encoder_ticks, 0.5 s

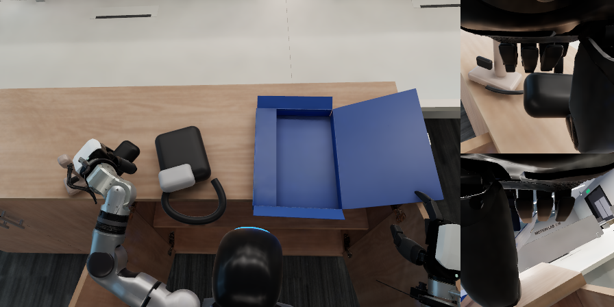R joints -1 -35 -67 -16 -4 -16 28, 289 -344 981, 78 33 -53, -62 31 -72, 91, tips 0 -75 196, 1 -179 207, 12 -114 113, 30 -118 109, 54 -128 112. L joints -105 92 -55 15 8 66 -58, 366 397 968, 37 -19 -91, 47 88 0, 60, tips -13 82 195, -13 147 203, -9 106 114, 9 110 112, 30 124 107. Camera 3 -3 1751, 46 11 -88, 13 -99 -6
2033,1655,1291,1869,2007,1871,2364,91,0,-75,196,1,-179,207,12,-114,113,30,-118,109,54,-128,112,853,3091,1420,2213,2140,2794,1387,60,-13,82,195,-13,147,203,-9,106,114,9,110,112,30,124,107

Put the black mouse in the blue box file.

2033,1655,1291,1869,2007,1871,2364,90,0,-75,196,1,-179,207,12,-114,113,30,-118,109,54,-128,112,654,2889,1355,2231,2268,2716,1208,15,-13,82,195,-13,147,203,-9,106,114,9,110,112,30,124,107
